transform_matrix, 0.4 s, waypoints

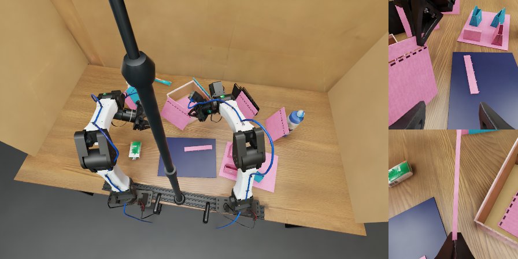R 393 1 174, 7 76 -64, 91 -32 -28, 2. L 313 153 220, 9 -90 -44, -100 -9 -2, 46. Camera -126 -47 1003, 46 2 -89, 8 -100 1
right matrix: 0.416 0.906 0.073 0.393 0.564 -0.320 0.761 0.001 0.713 -0.276 -0.644 0.174; gripper: 0.002
left matrix: 0.018 -0.996 0.089 0.313 -0.437 -0.088 -0.895 0.153 0.899 -0.023 -0.437 0.220; gripper: 0.046

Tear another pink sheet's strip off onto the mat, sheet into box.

right matrix: 0.134 0.991 -0.023 0.356 0.490 -0.046 0.871 -0.046 0.862 -0.128 -0.491 0.185; gripper: 0.000
left matrix: 0.030 -0.996 0.082 0.313 -0.434 -0.087 -0.897 0.133 0.901 -0.009 -0.435 0.210
